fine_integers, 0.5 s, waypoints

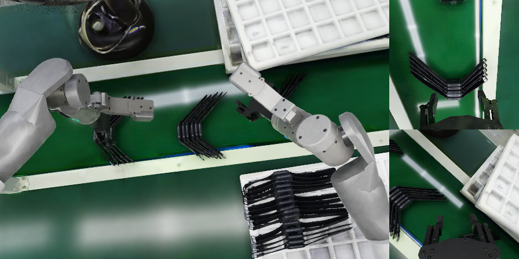R 533 -135 170, 62 32 -71, 66 -71 25, 49. L 511 202 113, 0 -1 -100, -100 4 0, 72. Camera 295 -39 863, 24 5 -97, -11 -99 -8
53266,-13471,16987,-26155,-11714,-11727,4922,51149,20221,11277,21651,-22623,57,7169

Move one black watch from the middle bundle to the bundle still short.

52738,-11334,16130,-25998,-13719,-9978,4868,51762,26438,12249,21788,-22609,41,7212
